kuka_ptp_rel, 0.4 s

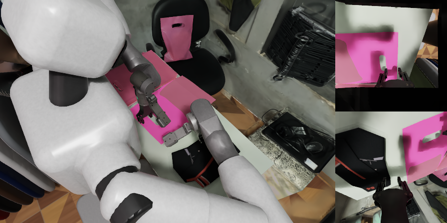R joints 64 42 -89 -114 -38 -4 67, 355 -58 80, 24 20 -95, 13 96 24, 42. L joints -91 39 124 -126 -98 64 24, 229 144 51, 0 5 -100, -99 -17 0, 40. Camera 5 -344 869, 32 47 -82, 82 -57 0

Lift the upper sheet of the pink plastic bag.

R: PTP_REL {A1 2.58, A2 -1.38, A3 -3.04, A4 0.63, A5 1.01, A6 -1.13, A7 -0.24}
R: GRIP(41.9)
L: PTP_REL {A1 -4.20, A2 -4.20, A3 5.32, A4 -1.27, A5 -3.75, A6 -4.09, A7 2.05}
